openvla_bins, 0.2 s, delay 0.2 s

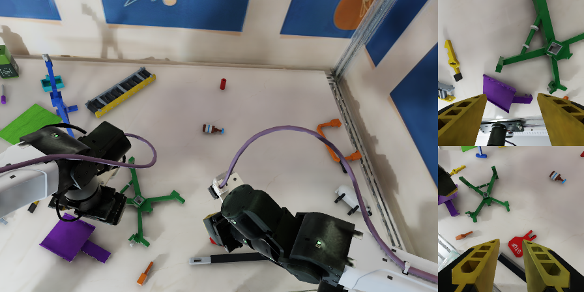R 1 140 588, -50 -2 86, 79 -42 45, 33. L -267 135 607, -22 48 85, 95 29 8, 76. Camera 699, 12 -53 -84

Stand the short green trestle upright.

115 136 130 130 124 120 93 120 126 128 128 128 128 209
